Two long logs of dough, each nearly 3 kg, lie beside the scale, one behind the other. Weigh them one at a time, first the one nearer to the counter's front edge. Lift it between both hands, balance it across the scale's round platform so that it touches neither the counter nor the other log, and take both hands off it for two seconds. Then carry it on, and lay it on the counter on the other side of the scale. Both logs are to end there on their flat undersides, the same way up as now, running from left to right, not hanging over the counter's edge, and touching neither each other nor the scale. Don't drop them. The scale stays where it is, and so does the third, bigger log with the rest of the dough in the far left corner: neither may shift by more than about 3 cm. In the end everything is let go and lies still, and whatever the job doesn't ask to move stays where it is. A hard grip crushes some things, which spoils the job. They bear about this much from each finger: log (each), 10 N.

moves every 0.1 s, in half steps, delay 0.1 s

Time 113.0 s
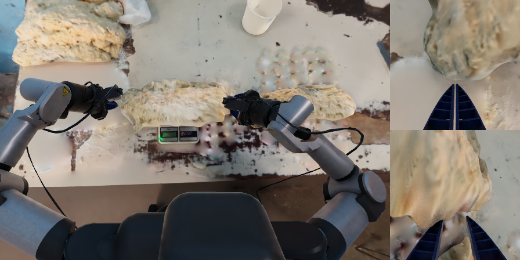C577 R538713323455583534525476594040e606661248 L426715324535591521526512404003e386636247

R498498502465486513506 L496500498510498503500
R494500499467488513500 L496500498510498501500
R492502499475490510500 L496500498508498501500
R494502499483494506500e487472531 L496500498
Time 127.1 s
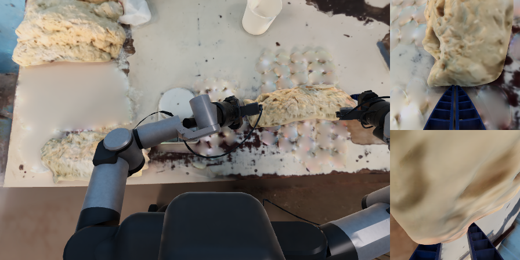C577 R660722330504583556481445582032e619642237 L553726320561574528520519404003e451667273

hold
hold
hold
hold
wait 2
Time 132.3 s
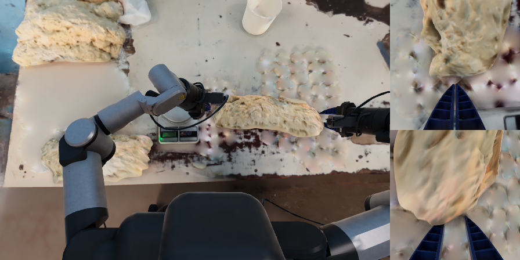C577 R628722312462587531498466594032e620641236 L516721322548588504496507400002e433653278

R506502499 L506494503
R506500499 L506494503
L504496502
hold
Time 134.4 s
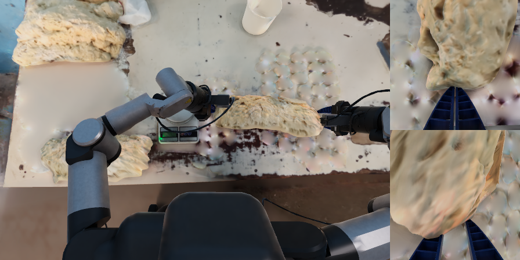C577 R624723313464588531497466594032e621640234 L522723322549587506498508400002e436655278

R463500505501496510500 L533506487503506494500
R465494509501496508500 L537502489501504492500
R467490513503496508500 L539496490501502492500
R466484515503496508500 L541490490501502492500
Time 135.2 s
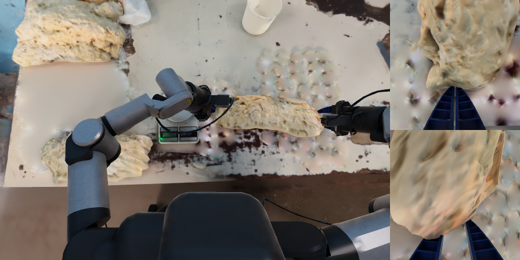C577 R624720313464588530497467594032e621638234 L522723322549587506498508400002e435654278

R460456520505496509500 L531448491503506490500
R438446522505496509500 L509436493503504490500
R415434524505494509500 L484428497503502490500
R379434529507492509500 L438440500503498494500e431490485
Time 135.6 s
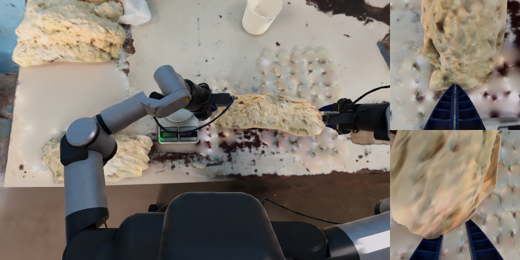C577 R617714314463588530497467594032e622634233 L522712320553584506496509400002e430652277

R369440528506492505500 L389462506e410496473
R357458525504488504500 L369484506502494502500
R345470528506488505500e494512518 L363494503502492502500
R331478528505488507500e489528529 L359504501500492502500
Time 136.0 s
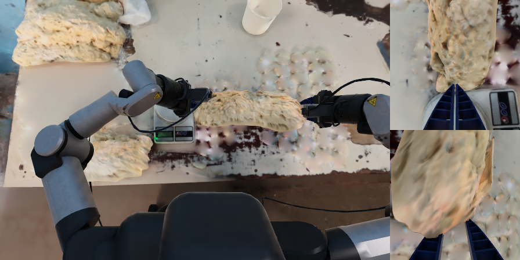C577 R595708318464589529494467594032e622630233 L498706321553585509500511401002e413649271

R320478529507486511500 L359506501500494500500
R315478527507484511500 L357508501498494502500
R500500500500500500500 L500500500500500500500
R500500500500500500500 L500500500500500500500
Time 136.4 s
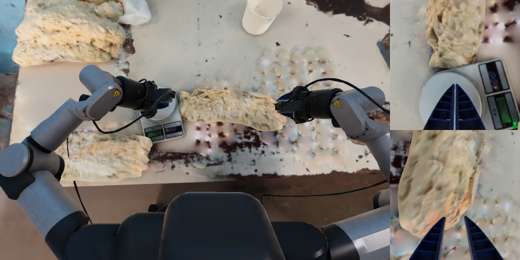C577 R586709320465589529495468594032e620634237 L478707322552585511505509401002e400647262

R467500507 L484498495
R481496506 L463506505
R498498504 L498504498
hold
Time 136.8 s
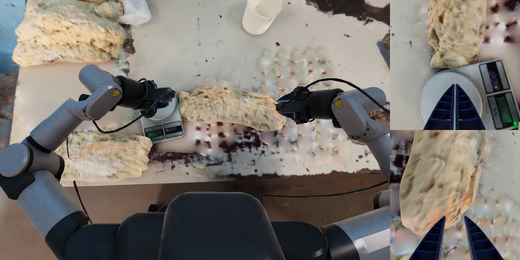C577 R582709320464589529494467594032e620633237 L476706322552585511503511401002e400647263

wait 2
R502494502 L502502500
R504490500 L504502504
R524482496 L514504519495500508500
R547476492500502500500 L521504530491500513500
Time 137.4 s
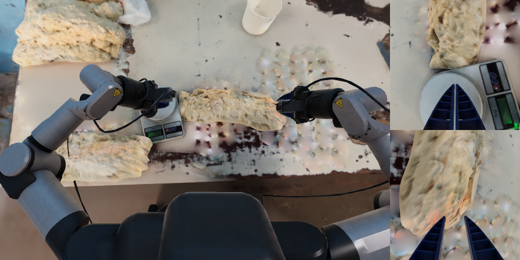C577 R582707320463588528494467594032e621632236 L477708323551586508503508400002e405647266

R578478487 L532508543486500523500
R594484483500506498500 L534516549481498532500
R607494478500508498500 L536522544485500527500
R609498476500508500500 L531528535490500519500e613476537
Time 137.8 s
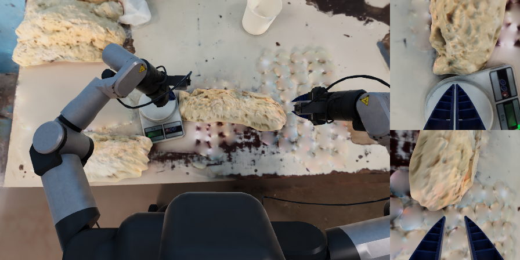C577 R598703317462588530496466594032e622629231 L485711331536593497502496400002e423645276

R611506476500508500500 L516538524495498512500e571488519
R609508478500506500500 L513536513
R601514477500506500500 L504532504
R590518480500508500500 L500528500
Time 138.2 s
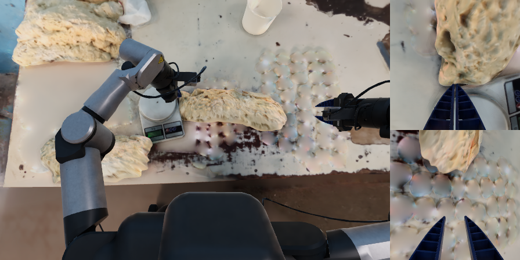C577 R619705312463587532498465594032e623630229 L488718334532595495503494400002e436644280

R568522484500506500500 L498520502
R547522490e497532512 L498520502
R522516496e497524508 L504516498
R510510501 L513512495500502500500e504494502
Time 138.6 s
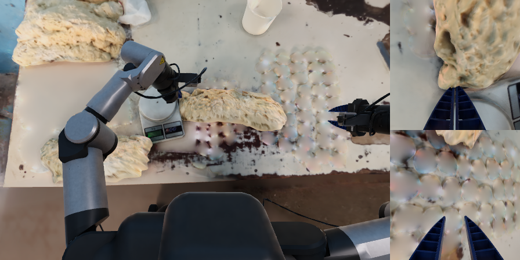C577 R629709310463587532501465594032e622634231 L488719334532595495503493400002e437645280

R504504500 L521506494500504496500e506492503
L529502493501504494500
L537500489501504492500
L547500488501504490500
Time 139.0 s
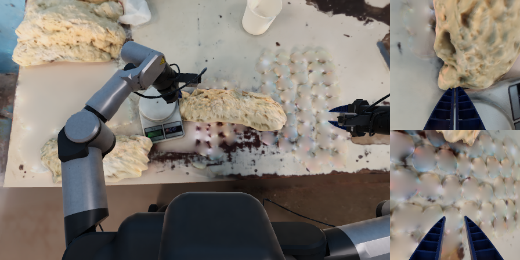C577 R630710310463587533501465594032e622635231 L488719334532595495503494400002e436644280

L568498486503506486500
L588498482506508480500
L615498477508510477500
L639500473508512475500
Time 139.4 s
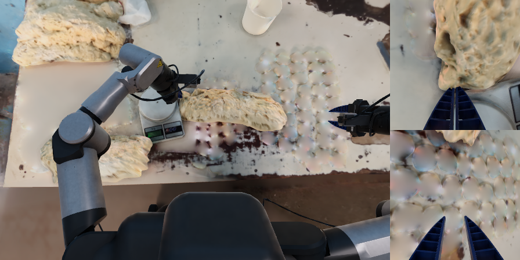C577 R630710310463587533501465594032e622635231 L490719334537593499501498400002e433645279

L658502467507512473500
Re500488502 L660502461506512474500
Re500488502 L661504457506512474500
R504500498 L655504452506514474500
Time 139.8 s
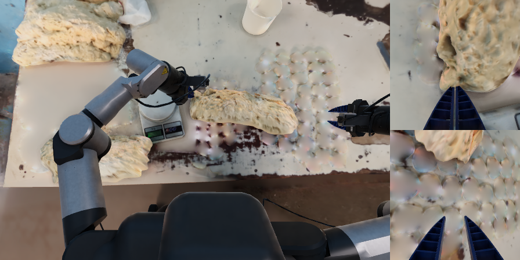C577 R630710310463587532501466594032e622634231 L499717334547589501497503400002e432647279

R500500500 L500500500500500500500
R500500500 L500500500500500500500
L531508493
L511506493
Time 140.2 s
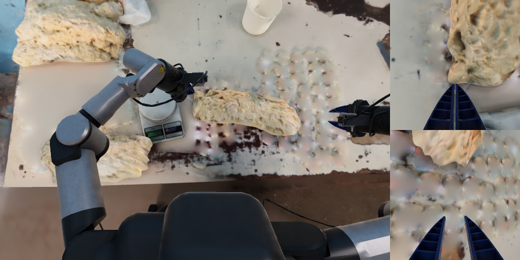C577 R630710310463587532501466594032e622634231 L503717336550587506500507400002e431647279

L490502503
L494502501
L494502503
L496502504
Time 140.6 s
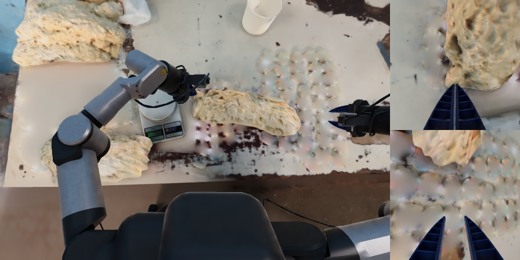C577 R630710310463587532501466594032e622634231 L502717337549587506500507400002e431647279

hold
hold
hold
R498502500 L496500502
R496502500 L494500501
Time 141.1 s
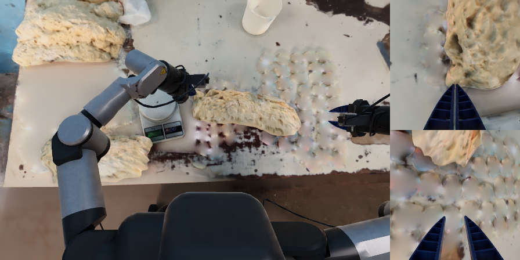C577 R630709310464587533501465594032e622633231 L502717337549587506500507400002e431647279

R486510499 L484502497500502500500
R478518500 L474504494502506502500
R464526501 L477510484502508502500
R456528500498502500500 L486516475502512500500
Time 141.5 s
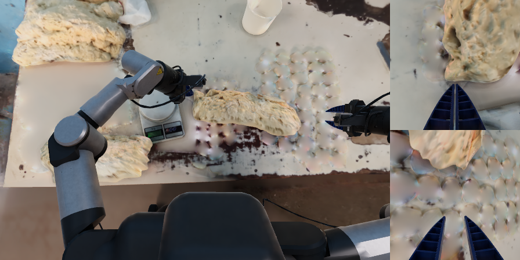C577 R626712311464587533501465594032e623633230 L498718335549587505496508400002e429648278

R452530497 L492522473502510502500
R452532497 L498524478500506502500
R452530499 L502522482
R450526501498500498500 L503522488
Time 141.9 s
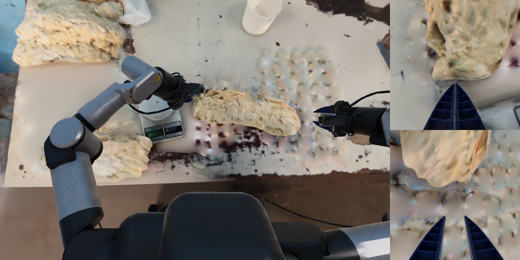C577 R616718312464587533502465594032e623633228 L498722331548587503491508401002e426649277

R454520502 L503516494
R458514500 L502512496
R472510501500500500500 L504510496
R478506502 L502508498
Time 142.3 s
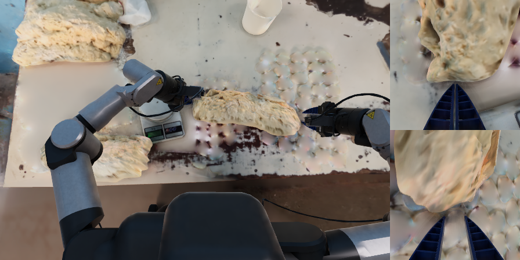C577 R609721313465588533503466594032e623633228 L498724330548588503491508401002e426650276

R488502501 L502508498
R492500499 L500508500
L500508500
L500506500
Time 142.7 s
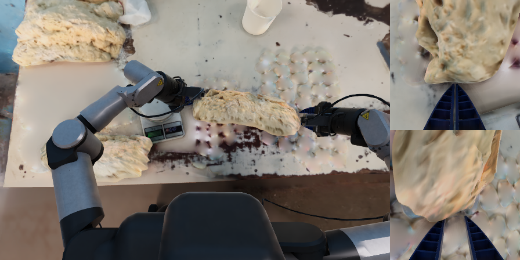C577 R607721313465588533503466594032e623633228 L498725330548588503491508401002e426651276

L500506498
L500506498
L500506500
L500506500
